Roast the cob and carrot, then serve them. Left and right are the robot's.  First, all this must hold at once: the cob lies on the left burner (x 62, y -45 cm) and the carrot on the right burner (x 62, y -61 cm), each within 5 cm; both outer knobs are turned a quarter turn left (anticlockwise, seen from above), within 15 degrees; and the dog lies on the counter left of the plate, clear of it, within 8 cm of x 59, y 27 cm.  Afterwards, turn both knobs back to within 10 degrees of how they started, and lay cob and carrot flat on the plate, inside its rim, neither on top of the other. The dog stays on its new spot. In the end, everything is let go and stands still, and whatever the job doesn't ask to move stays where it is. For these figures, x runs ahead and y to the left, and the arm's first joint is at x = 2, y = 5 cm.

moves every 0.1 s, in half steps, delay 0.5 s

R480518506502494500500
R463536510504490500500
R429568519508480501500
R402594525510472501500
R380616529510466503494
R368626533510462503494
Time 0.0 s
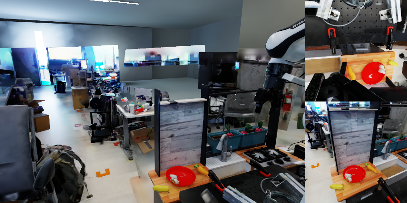C515 R621564432477597490410475465088e645468324

R367634535510462503493
R367636537510462501500
R369638541510462499495
R371638542510460499500
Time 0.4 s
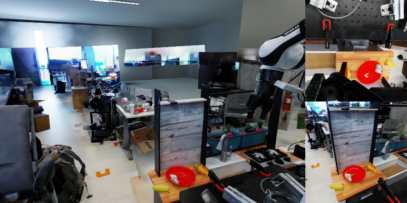C515 R611572435478597493413477456087e646465330

R370638549512460499495
R371640554512460499500
R369642559514460497500
R369646559514460497500
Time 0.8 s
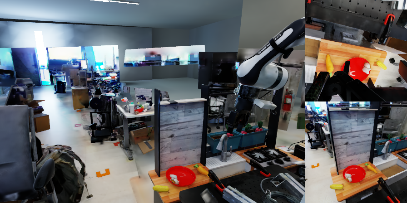C515 R591590439477597495424479439079e640460351

R371642558514462497500
R375638554514464499500
R388624551512468501494
R398610548512472501494
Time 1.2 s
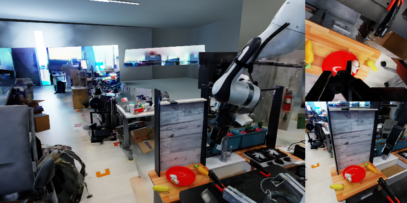C515 R572608443476597496437481424074e621461374

R416590544510476503494
R428576541508480503500
R443558534506486503500
R454544528506488503500
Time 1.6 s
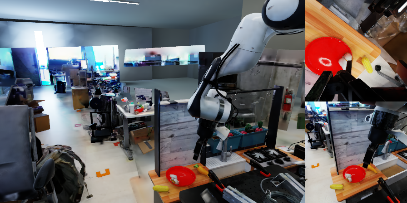C515 R554626448478598498453487413073e599472390

R470528523506492503500
R481516516504496504500
R491506513
R495502509
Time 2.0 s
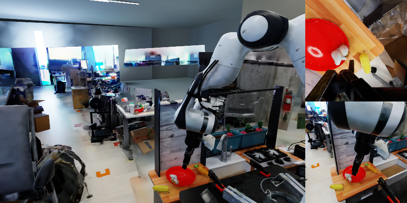C515 R542639452478598499464491407067e588483399

R497500508
R497500506
R498500504
hold
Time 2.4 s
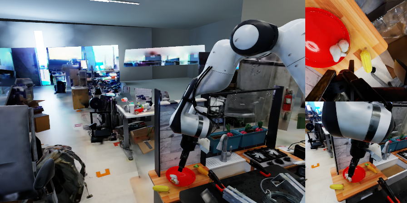C515 R537644454478598499468492406067e585488402

hold
hold
hold
hold
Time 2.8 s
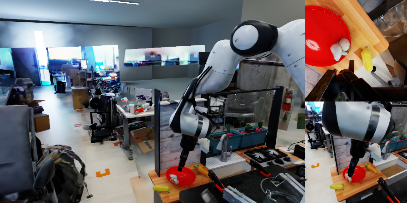C515 R537644455477597500468493406067e585488403

R480516502502494500500
R460534504504490500500
R429562509506482499500
R405586511508476499500
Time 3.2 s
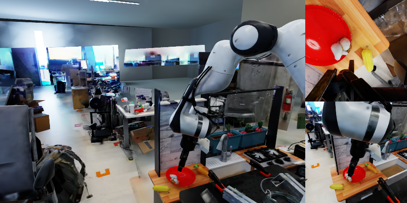C515 R537644455477597500468493405067e585489403

R397596514510472499494
R397600516510472499494
R411588516510474499494
R423576519508478499500
R442556520508482499500
